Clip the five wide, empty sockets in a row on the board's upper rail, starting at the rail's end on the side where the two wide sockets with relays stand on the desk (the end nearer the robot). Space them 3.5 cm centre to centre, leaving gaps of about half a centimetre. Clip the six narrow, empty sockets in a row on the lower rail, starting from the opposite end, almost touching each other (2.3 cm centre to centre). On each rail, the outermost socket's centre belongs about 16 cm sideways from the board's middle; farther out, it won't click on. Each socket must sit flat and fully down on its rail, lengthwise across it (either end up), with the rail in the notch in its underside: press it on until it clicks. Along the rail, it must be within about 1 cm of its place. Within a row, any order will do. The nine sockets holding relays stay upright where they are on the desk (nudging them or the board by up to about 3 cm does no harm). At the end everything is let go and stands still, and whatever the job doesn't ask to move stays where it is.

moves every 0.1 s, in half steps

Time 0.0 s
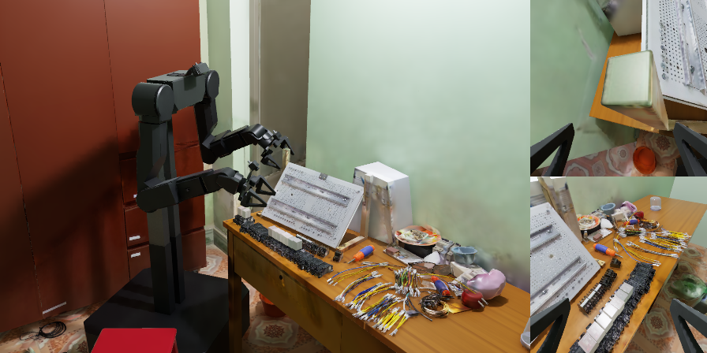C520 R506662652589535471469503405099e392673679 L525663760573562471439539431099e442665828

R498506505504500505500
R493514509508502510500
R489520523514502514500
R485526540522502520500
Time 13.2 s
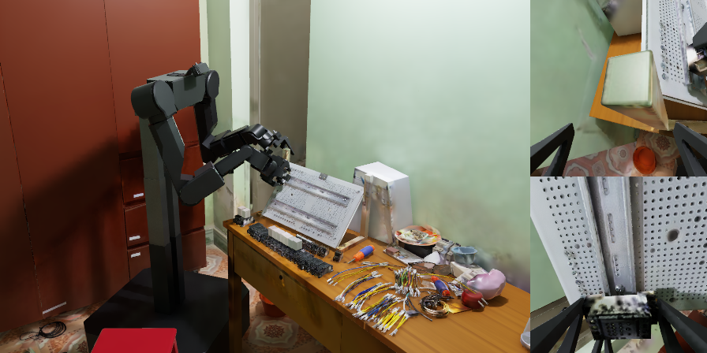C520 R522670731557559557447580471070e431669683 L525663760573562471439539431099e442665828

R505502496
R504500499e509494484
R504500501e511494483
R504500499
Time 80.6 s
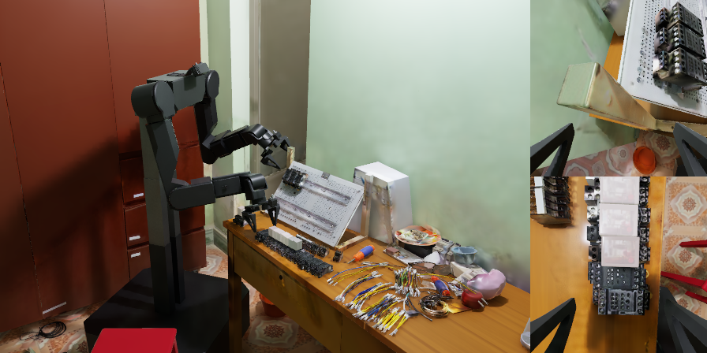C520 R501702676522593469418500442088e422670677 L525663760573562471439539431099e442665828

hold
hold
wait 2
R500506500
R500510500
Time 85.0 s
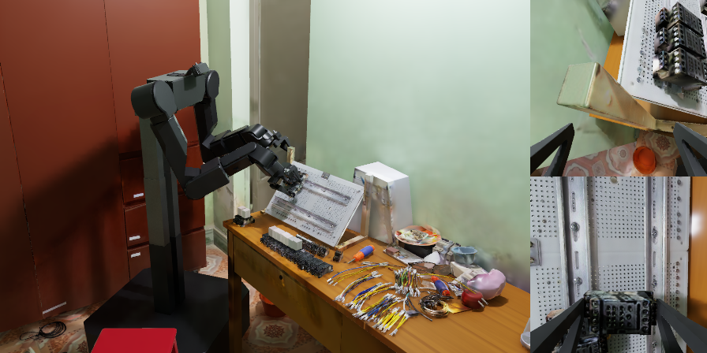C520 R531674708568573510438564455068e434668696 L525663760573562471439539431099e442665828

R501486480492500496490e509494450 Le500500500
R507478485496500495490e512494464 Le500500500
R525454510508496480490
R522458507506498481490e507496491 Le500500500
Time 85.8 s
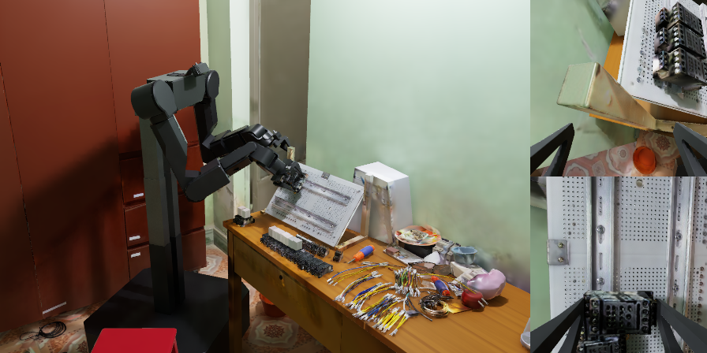C520 R535669710575565515446572457068e436667690 L525663760573562471439539431099e442665828

R517472505506502487490
R522476513506498487490
R516492513506500494490
R512504515506500498490e508496493
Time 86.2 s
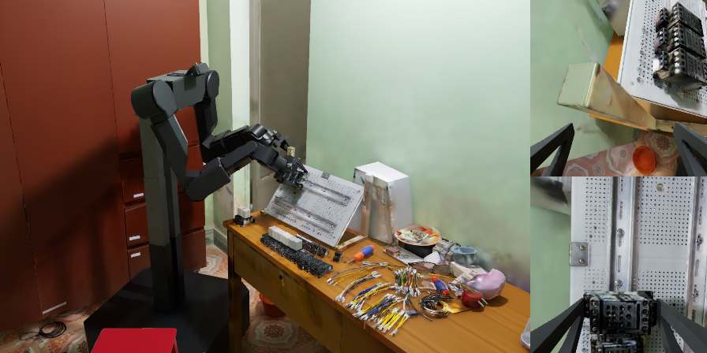C520 R538665712579559516451577458068e436667690 L525663760573562471439539431099e442665828

R508512510e508496482
R507510502
R508508499
R506510504
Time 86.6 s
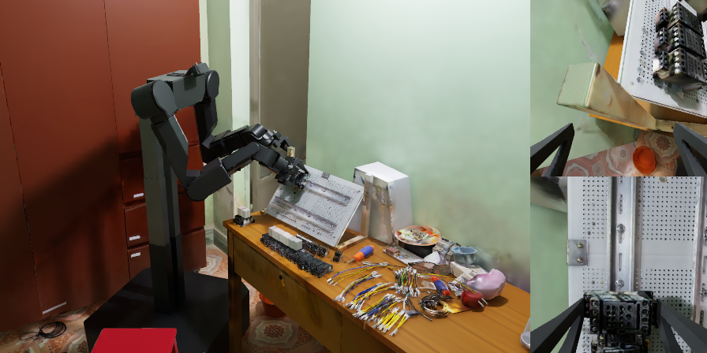C520 R539667714579558517451578461068e437667690 L525663760573562471439539431099e442665828

R504510505e509494478
R504508505e509494473
R505504496
R503504497
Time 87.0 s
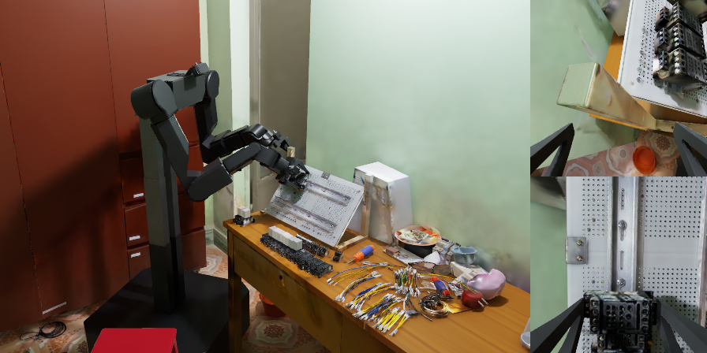C520 R540668715579558518451578461068e438666688 L525663760573562471439539431099e442665828

R499506498
hold
hold
R501502496
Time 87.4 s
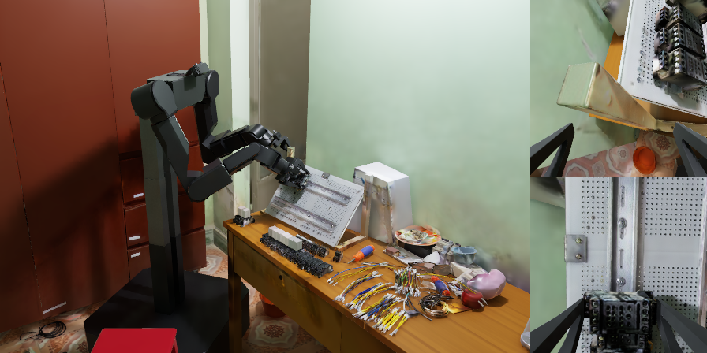C520 R540668715579558518451578460068e438666687 L525663760573562471439539431099e442665828

R502500495
hold
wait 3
R502502499
R504504499502502499490
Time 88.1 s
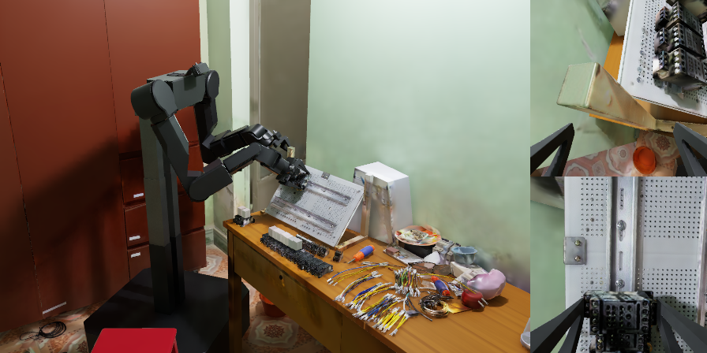C520 R540668715579559518451578460068e439666687 L525663760573562471439539431099e442665828

R503506497
R504506499e506496487
R502506499e508494482
R505502492496500501490
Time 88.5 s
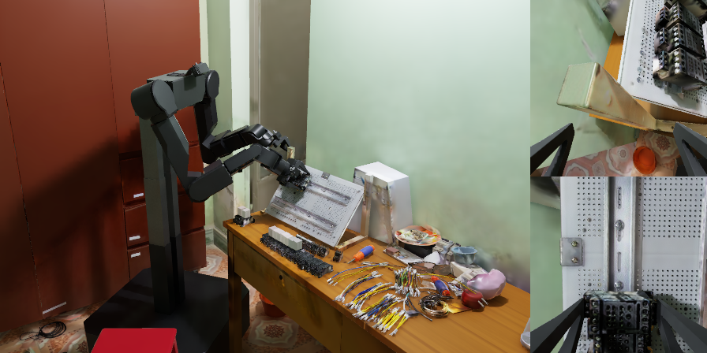C520 R541669715579559517451578461068e439665685 L525663760573562471439539431099e442665828

R504502499
R504502505
R502504506
R502504506
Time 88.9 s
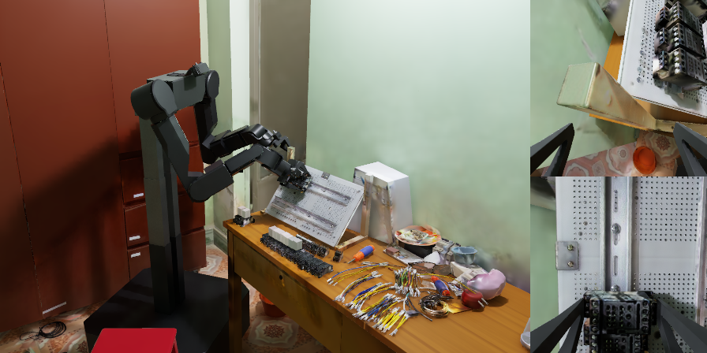C520 R541670714579560517450577461068e440665684 L525663760573562471439539431099e442665828

R502500506e505496490
R500498506e505496490
R502496499
hold
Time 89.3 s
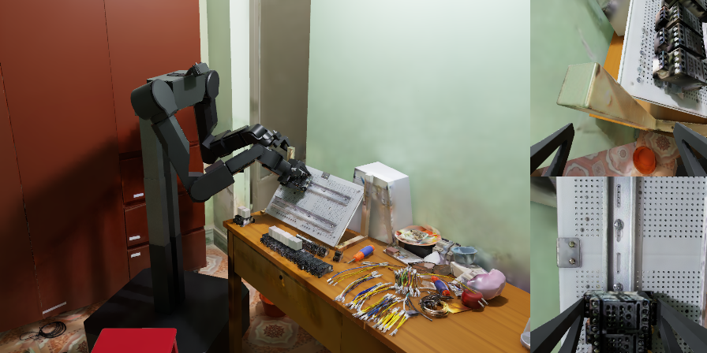C520 R542670715579559518450577461068e440664683 L525663760573562471439539431099e442665828

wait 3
R501498502
R501498502
R501498504
R502500506
R500502506
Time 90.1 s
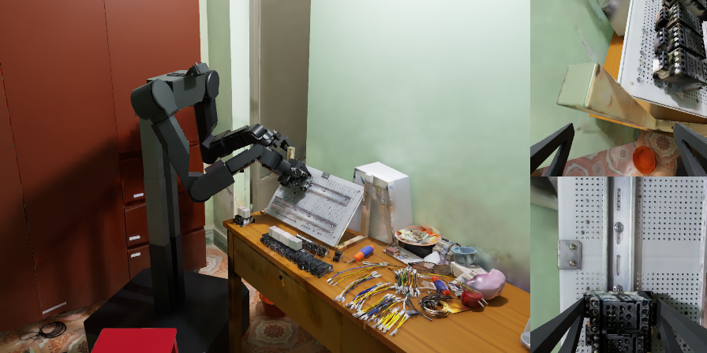C520 R542670715579559517450577461068e440664683 L525663760573562471439539431099e442665828

R501504508e506494487
R502506510e508494486
R504504505
R502506506
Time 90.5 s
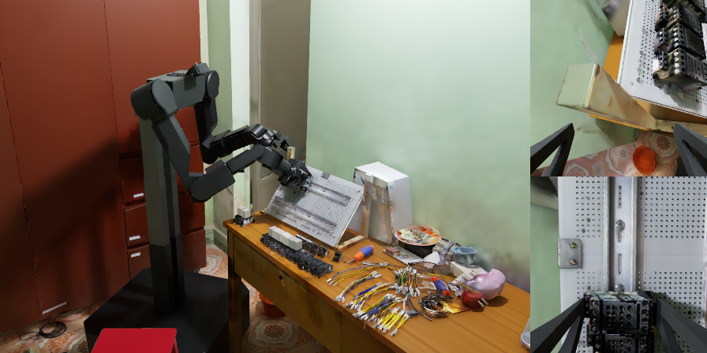C520 R542670716579559516450578461068e441664682 L525663760573562471439539431099e442665828

R503508508
R503508509
R503510509
R501514508e507494485
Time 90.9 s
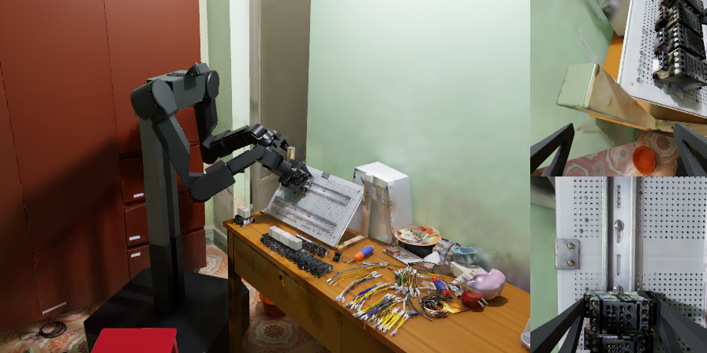C520 R543671716580558516450578462068e441664681 L525663760573562471439539431099e442665828

R500514506e506494483
R498512505
R498510505
R498510505
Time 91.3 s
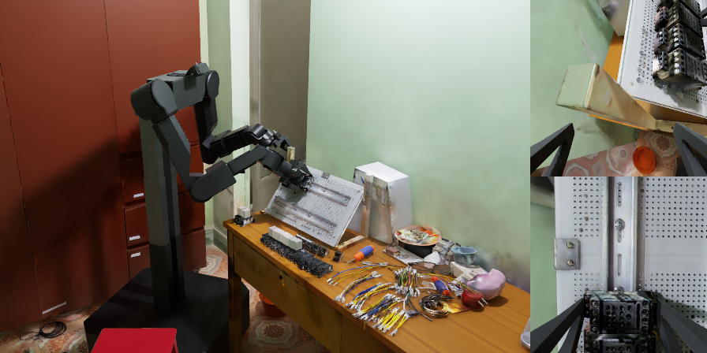C520 R543671716580558516451578461068e442663680 L525663760573562471439539431099e442665828

R498508505
R496508506
R498506505
R498506505
R498506505
R498506505
R498506505
R498506505
R499504503
hold
hold
R498504501
R498504501
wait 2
R501502502501502502504
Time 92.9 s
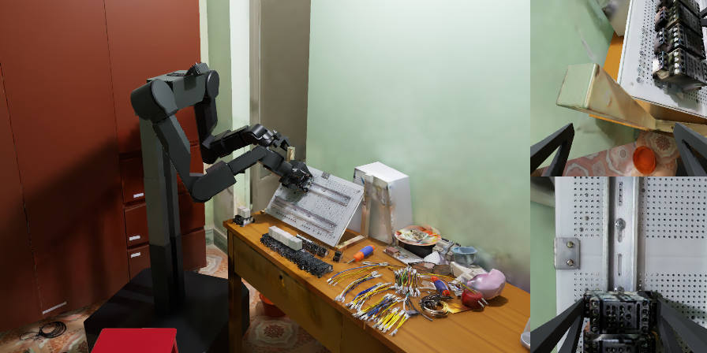C520 R544671717580558517451578461068e442663679 L525663760573562471439539431099e442665828

hold
R500502500500500500527
R500502500502500499527
R501498496502502499519
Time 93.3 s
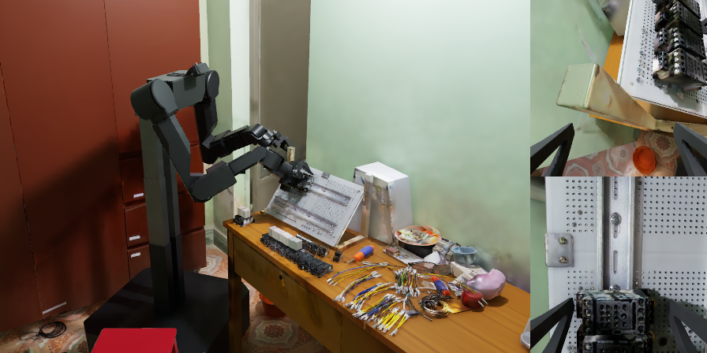C520 R543673717578560517450577460092e443663679 L525663760573562471439539431099e442665828

R500492494
R501490497
R501492497
R501496497
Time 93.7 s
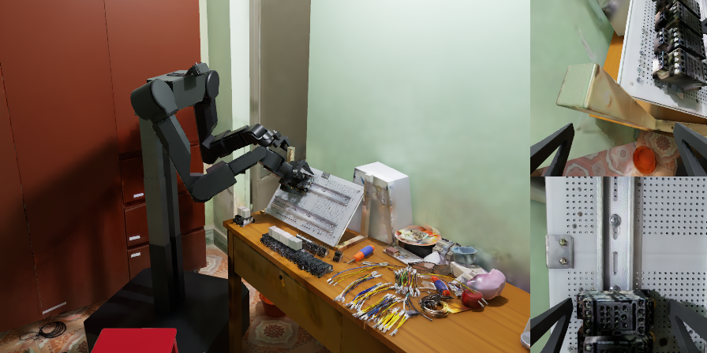C520 R543673717578560517450577461094e442663680 L525663760573562471439539431099e442665828

R494490494
R488484490
R480468480
R472458470e494494460
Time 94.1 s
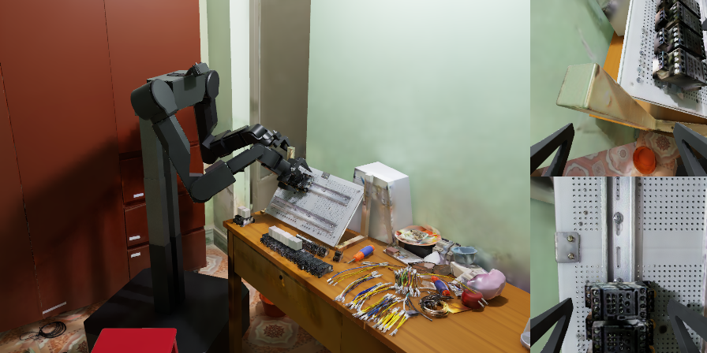C520 R540670717578560519449577463094e442663678 L525663760573562471439539431099e442665828

R465478451489502506500e499488445
R465498438478502515500
R471516444473500520500
R482518445471500519500
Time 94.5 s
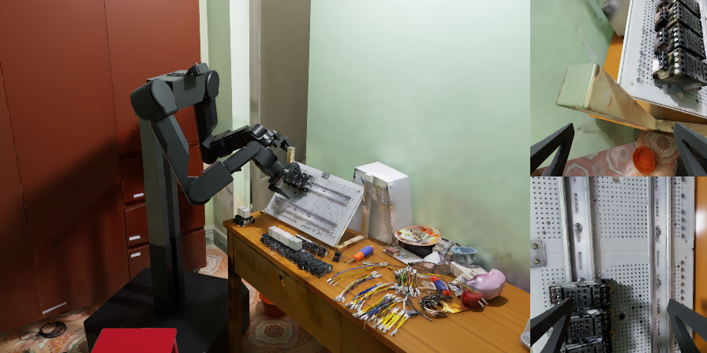C520 R532674708569571512438566457094e441661671 L525663760573562471439539431099e442665828

R494508462478502510500
R489516459480502514500
R478530451478502521500
R489522451478502515500
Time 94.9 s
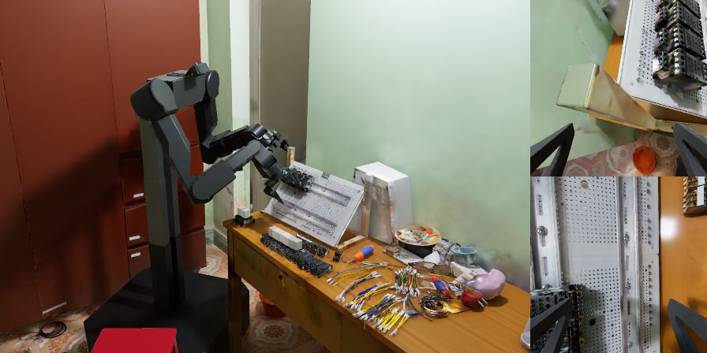C520 R526679701558581501430551450094e444658665 L525663760573562471439539431099e442665828

R485524442478502516494
R475530443478502521494
R477526438476502517495
R472530436477504519500
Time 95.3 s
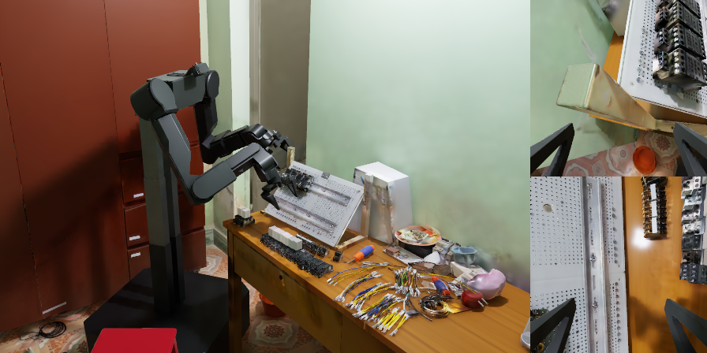C520 R523682691550586489425537446088e445655661 L525663760573562471439539431099e442665828

R456546456484502525500
R446560458482502526500
R450552446479502525500
R454544432478504523500
